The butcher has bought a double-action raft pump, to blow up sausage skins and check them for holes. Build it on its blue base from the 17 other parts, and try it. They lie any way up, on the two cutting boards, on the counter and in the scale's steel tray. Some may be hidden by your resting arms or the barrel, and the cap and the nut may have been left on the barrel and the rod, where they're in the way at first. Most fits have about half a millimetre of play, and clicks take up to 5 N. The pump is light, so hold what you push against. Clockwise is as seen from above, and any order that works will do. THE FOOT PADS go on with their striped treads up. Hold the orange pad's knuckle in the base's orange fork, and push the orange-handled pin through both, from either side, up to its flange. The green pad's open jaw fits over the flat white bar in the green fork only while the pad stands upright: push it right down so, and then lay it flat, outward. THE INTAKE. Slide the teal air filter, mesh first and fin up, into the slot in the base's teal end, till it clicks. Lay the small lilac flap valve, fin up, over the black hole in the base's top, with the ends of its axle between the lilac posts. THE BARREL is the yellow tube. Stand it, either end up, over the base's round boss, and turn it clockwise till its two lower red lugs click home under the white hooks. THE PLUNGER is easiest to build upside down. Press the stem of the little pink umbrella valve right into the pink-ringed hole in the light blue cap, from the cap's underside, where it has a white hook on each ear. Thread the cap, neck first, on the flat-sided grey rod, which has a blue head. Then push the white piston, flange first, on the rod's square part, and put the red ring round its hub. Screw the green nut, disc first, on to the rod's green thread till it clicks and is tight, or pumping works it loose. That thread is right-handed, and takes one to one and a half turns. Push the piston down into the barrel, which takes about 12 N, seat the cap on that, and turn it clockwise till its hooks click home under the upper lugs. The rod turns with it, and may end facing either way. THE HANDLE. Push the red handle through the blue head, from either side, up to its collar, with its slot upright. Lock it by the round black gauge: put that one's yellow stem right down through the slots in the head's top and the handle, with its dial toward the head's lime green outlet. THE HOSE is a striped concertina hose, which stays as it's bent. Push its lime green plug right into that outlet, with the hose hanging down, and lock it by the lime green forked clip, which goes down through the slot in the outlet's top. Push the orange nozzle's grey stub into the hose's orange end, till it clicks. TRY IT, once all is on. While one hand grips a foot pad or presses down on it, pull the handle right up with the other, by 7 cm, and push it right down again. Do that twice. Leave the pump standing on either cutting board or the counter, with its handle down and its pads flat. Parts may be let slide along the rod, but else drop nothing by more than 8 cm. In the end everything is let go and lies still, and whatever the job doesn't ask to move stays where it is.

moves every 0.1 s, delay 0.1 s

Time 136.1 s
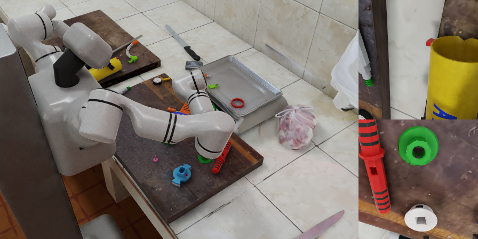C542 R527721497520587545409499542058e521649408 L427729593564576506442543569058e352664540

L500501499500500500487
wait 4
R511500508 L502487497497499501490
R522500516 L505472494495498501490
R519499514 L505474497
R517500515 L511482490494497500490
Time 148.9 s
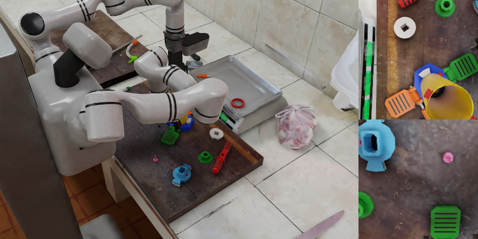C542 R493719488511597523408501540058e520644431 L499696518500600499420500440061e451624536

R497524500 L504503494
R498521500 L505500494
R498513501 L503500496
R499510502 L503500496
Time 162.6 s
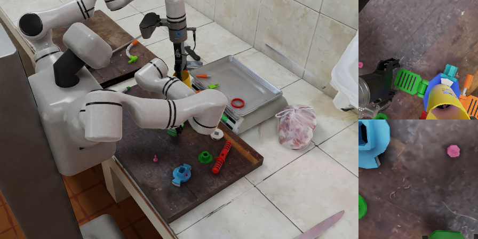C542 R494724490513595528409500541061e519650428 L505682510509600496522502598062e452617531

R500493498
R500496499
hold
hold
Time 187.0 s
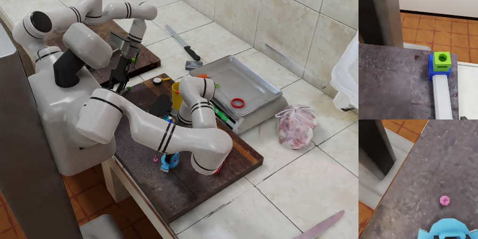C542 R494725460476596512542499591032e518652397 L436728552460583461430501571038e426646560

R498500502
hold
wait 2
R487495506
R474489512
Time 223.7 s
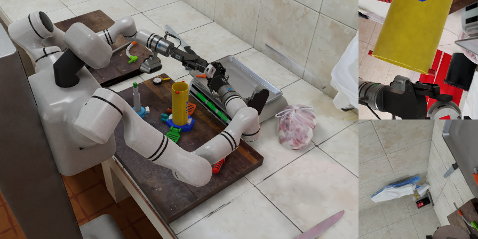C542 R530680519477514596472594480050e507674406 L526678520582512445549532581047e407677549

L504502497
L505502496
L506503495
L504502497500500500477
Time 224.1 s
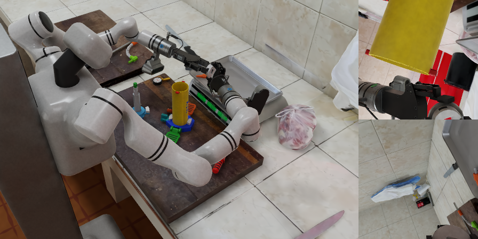C542 R530680519477513596472594480050e507674406 L528678518582512445550532581047e409677548

L502502499500500500477
L500502500501500500485
L500501499501500500486
L500501499500500500486
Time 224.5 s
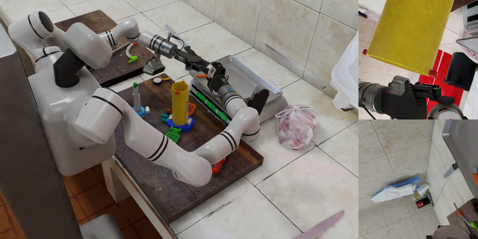C542 R530680519477514596472594480050e507674406 L529679518582512445549532581039e410677548

L500502499500501500486
hold
hold
hold
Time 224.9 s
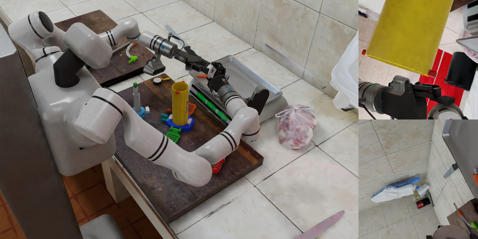C542 R530680519477514596472594480050e507674406 L529679518582512445550532581039e410677548

hold
R500499500501500500514
R500499500501500500510
R500499500500500501507
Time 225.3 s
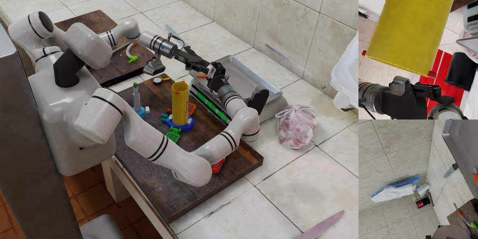C542 R530680519477513596472594480052e507674406 L529679518582512444550532581039e410677548

hold
hold
hold
R503500490
R506498479
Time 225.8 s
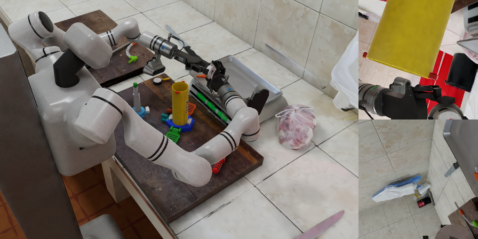C542 R530679518477513596471594481059e507674405 L529679518582512444550532580039e410677548

R509497472
R508497471
R510505484495501493500 L488500498504499507490
R512513496490501487500 L477500497508499515490
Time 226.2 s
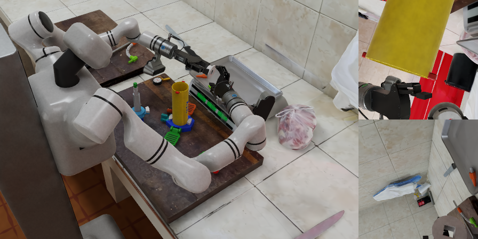C542 R533678509477514596473594480059e507672400 L528680517582515444549534581039e409676549

R512513502488500485500 L470497500512500516490
R512512502488499485500 L471498502513500516490
R513512502488499484500 L471499500513500516490
R513512502488499484500 L471499499513500516490
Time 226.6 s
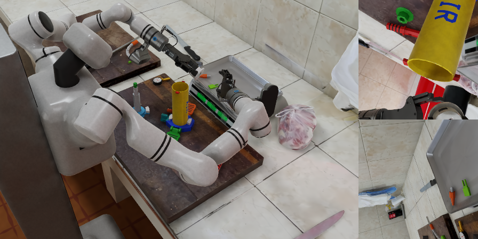C542 R537684509482534592492593464059e512666399 L517680516575540448539536585039e404664560

R513510502487498485500 L471499499513500516490
R512509502487498485500 L471498499512500516490
R513509502488497485500 L471498500512500517490
R513510501488497485500 L471498499512500517490
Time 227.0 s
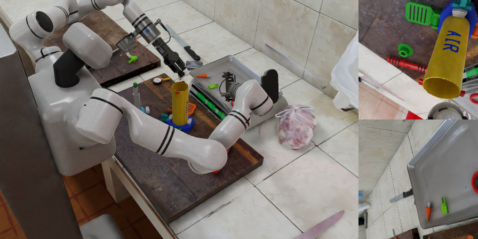C542 R542689509489554584511584448059e517657402 L505680515563565457529532590039e407646567

R514511502487497486500 L472497498512499516490e523462499
R513512502487496486500 L472498498512499516490e525465495
R513515502487496486500 L472498497511500516490
R513518502486496487500 L472497498511499517490
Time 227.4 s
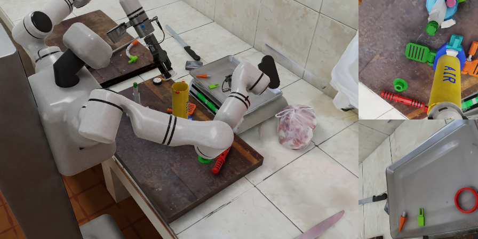C542 R547695510497570572530569434059e520650407 L493681514545584469520524595039e416631566

R507510502492486482500e502496516 L473496498511498517490
R502501502498475477500e499502506 L473496497511499516490
R499501500499473477500 L473496497511499516490
R499502499499473478500 L472497496511499516490
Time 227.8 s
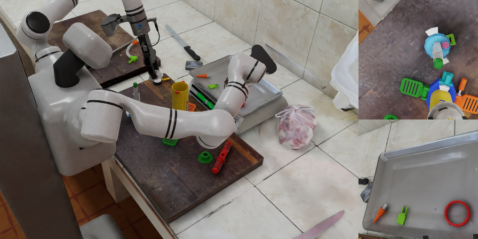C542 R550698510502576565564549441059e521648412 L481680514523596484513513598039e426618560

R500501499500473477500 L473497495511499516490
R501501499500474477500 L472498495511499516490
R505512500495483483500 L484498496506500509490
R508520501491494490500 L496499497502501502490
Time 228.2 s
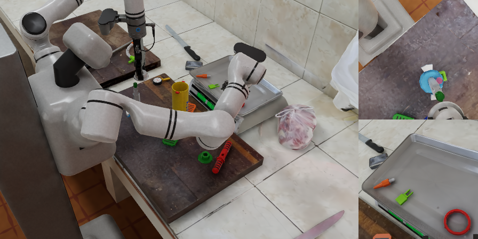C542 R550698510502576565592523470059e521648412 L471680513503600498508502600039e436611551

R507520502491497493500
R504515503493497495500
R504513501495498496500
R503511501496499497500
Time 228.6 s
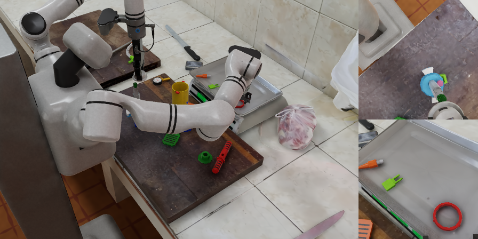C542 R553706510507583555596509475059e521646418 L470680512501600499509501600039e437611550

R503510501497499497500 Le497493499
R502508501497499498500 Le497493499
R502507500497499498500 L501498500
R502507500497499498500
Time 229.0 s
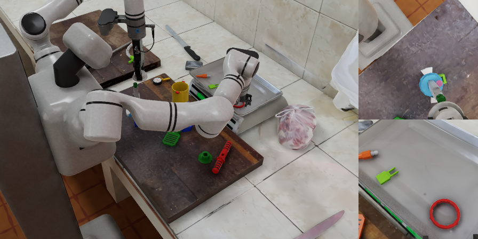C542 R554710510509585551597504476059e521646421 L470680512501600500509500600039e436609550

R501508501497499498500
R501506501
R500502501
hold
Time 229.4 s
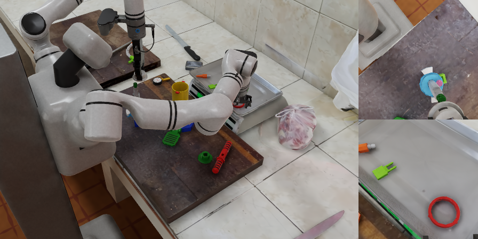C542 R554712511510587549597501477059e521646423 L470680512501600500509500600039e436609550

hold
hold
L493503501500500499490
L486505501499500498490
L486507501
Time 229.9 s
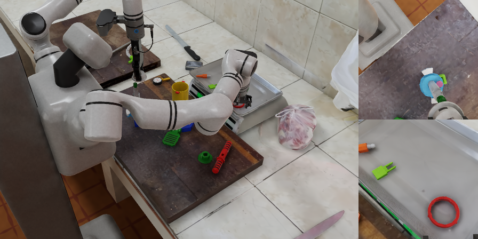C542 R555712511511587549597501477059e521646423 L468680512502600500509500600039e435609551

L491509502500500498490
L496509501
L499508501
L500508500
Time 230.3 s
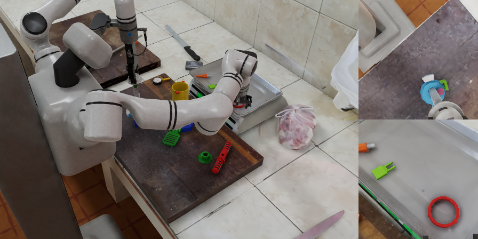C542 R555712511511587548597501477059e521646423 L465684513504600499509500600039e432611554

L499508500
L500508500
L500508500
L500508500
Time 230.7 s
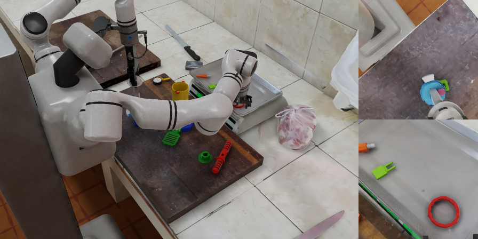C542 R555712511511587548597501477059e521646423 L465686513504600499509500600039e432612555

L500508500
L500508500
L499508500
L499508500
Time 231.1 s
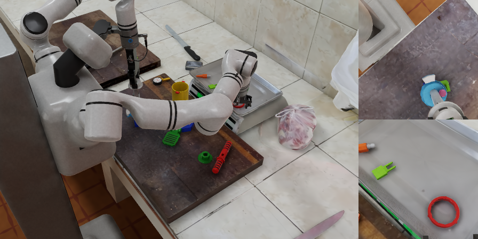C542 R555712511511587548597501477059e521646423 L465689513504600499509500600039e432614555

L499508500
L500508500
L500508500
L500507499
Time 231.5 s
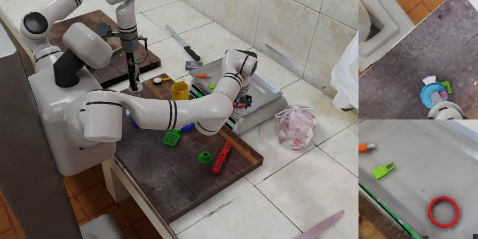C542 R555712511511587548597501477059e521646423 L465692513504600499509500600039e432615555

L499507499
L500508500
L500508500
L500508500
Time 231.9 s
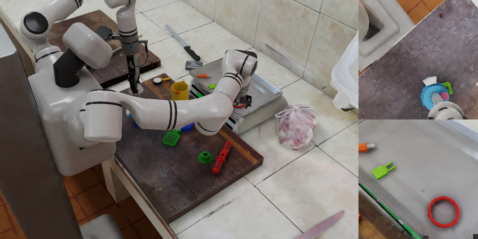C542 R555712511511587548597501477059e521646423 L465695513504600499509500600039e433617556

L499508499
L499507499
L500505500
L500503500500516500490
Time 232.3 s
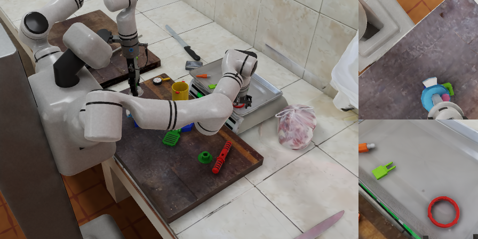C542 R555712511511587548597501477059e521646423 L465697513504600499509500600039e433619556

L500502500501532500490e503513501
L500501500501536500490e504514500
L499502499501536500490
L499501499501520500490
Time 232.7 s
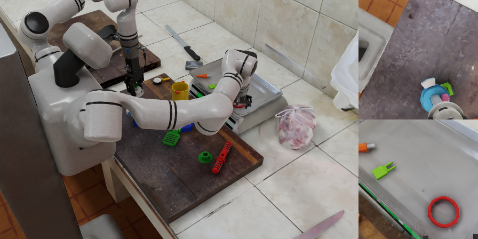C542 R555712511511587548597501477059e521646423 L465698513504600499552499585039e434622556

L500501499500505500490
hold
hold
L500500500500499499514
